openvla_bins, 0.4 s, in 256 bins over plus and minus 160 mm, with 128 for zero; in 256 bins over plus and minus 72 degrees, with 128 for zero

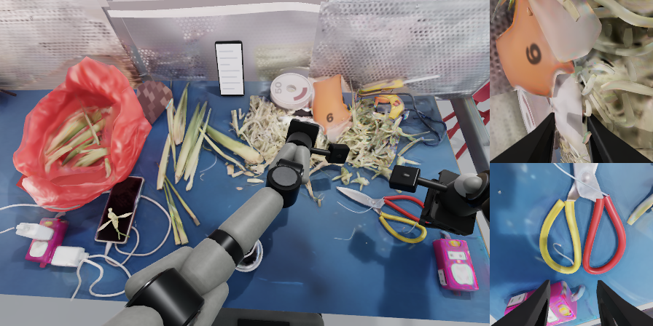R 367 104 542, 5 44 89, 48 -80 37, 40. L 158 -88 700, 34 -47 81, -13 83 54, 28. Camera 638, -6 -45 -89

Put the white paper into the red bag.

130 129 92 128 128 128 117 128 129 128 128 128 128 82
